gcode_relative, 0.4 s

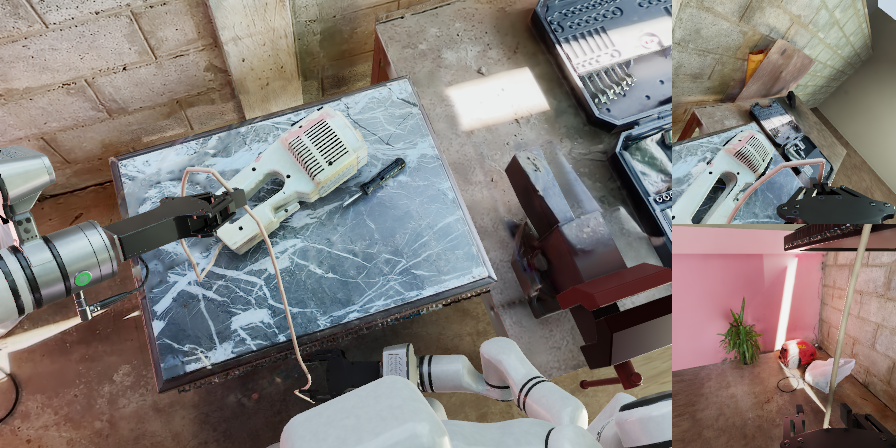R 189 48 -200, 29 88 -38, 95 -31 0, 45. L 352 56 255, 26 -85 -46, -61 -51 61, 5. Camera 111 23 810, 31 -10 -95, -31 -95 0

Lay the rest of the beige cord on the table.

T1 G91 G1 X0.5 Y0.8 Z1.4 A0.0 B0.0 C0.0 S0.0
T2 G91 G1 X0.2 Y-0.1 Z0.3 A0.0 B0.0 C0.0 S0.0
